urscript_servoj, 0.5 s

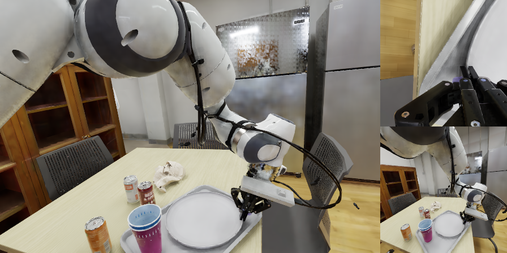R joints -38 49 4 -93 15 128 -53, 540 -304 27, -3 34 -94, -10 93 35, 4. Camera -20 -358 490, 91 33 -25, 31 -94 -11
servoj([-0.6641, 0.8470, 0.0717, -1.6236, 0.2575, 2.2266, -0.9326])
rq_move(242)

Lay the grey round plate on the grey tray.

servoj([-0.6594, 0.8429, 0.0672, -1.6183, 0.2529, 2.2133, -0.9230])
rq_move(199)
